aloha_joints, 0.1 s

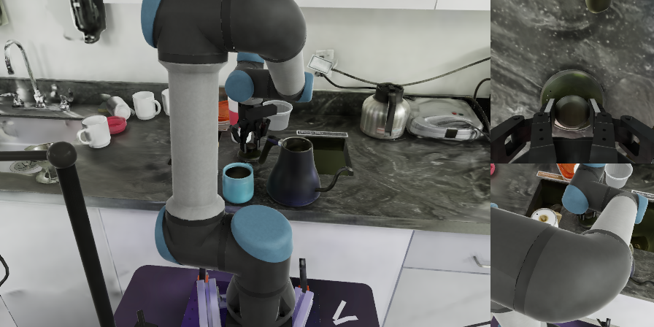R joints -187 -80 116 -126 -90 138, 502 70 41, -1 0 -100, -57 82 0, 35. Camera -526 -22 635, 84 9 -54, 10 -99 0
[-3.268, -1.390, 2.026, -2.198, -1.574, 2.412, 0.42]

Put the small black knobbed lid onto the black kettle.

[-3.280, -1.428, 2.026, -2.165, -1.573, 2.400, 0.00]
